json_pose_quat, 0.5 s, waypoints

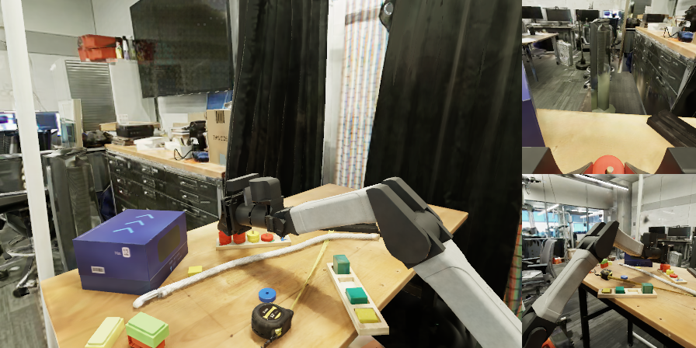R 693 47 65, 99 6 -15, 6 -100 2, 32. Camera 67 476 393, 72 -66 -23, -68 -73 -2
{"arm": {"position": [0.693, 0.047, 0.065], "rotation": [0.013, -0.758, -0.031, -0.651], "gripper": 0.032}}

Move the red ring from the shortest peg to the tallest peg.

{"arm": {"position": [0.692, 0.045, 0.071], "rotation": [0.014, -0.759, -0.033, -0.650], "gripper": 0.043}}
